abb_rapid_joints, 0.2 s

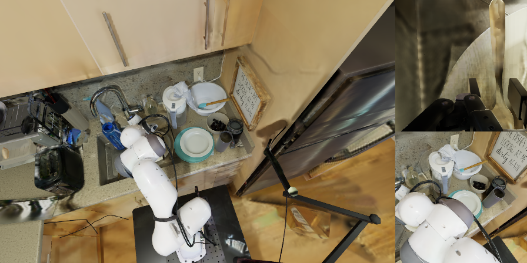R joints 23 59 -14 -86 -5 119 23, 570 45 48, -36 -37 -86, 4 91 -41, 33. Camera -70 -39 1309, 49 -14 -86, -28 -96 0
MoveAbsJ [23.0,59.0,-14.2,-86.2,-5.4,118.8,23.1], vmax, fine, tool0;
g_MoveTo 33.2;

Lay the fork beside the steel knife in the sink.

MoveAbsJ [22.3,61.8,-13.7,-83.7,-5.0,118.9,22.5], vmax, fine, tool0;
g_MoveTo 33.4;
